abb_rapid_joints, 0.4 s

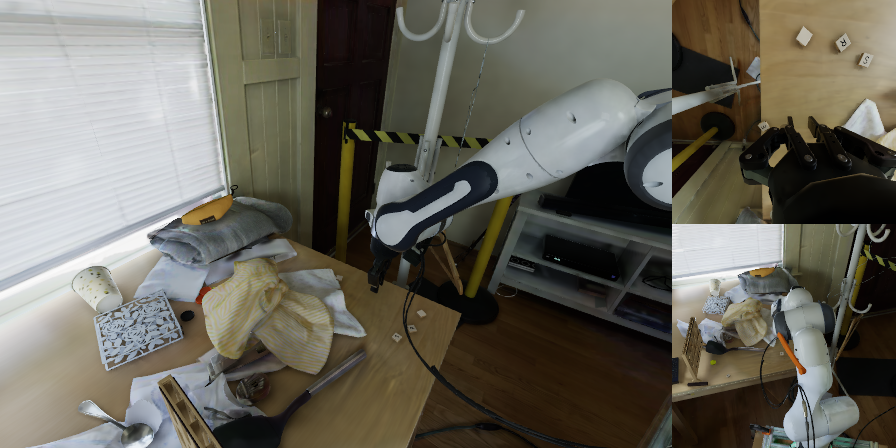R joints 28 42 -13 -99 14 141 -22, 649 197 41, 3 3 -100, -51 86 1, 33. Camera 146 672 642, 72 -47 -52, -52 -85 5
MoveAbsJ [27.8,41.5,-12.6,-98.6,13.8,140.9,-21.8], vmax, fine, tool0;
g_MoveTo 33.1;

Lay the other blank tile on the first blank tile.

MoveAbsJ [24.4,53.1,-9.8,-77.1,9.0,130.4,-33.0], vmax, fine, tool0;
g_MoveTo 32.7;
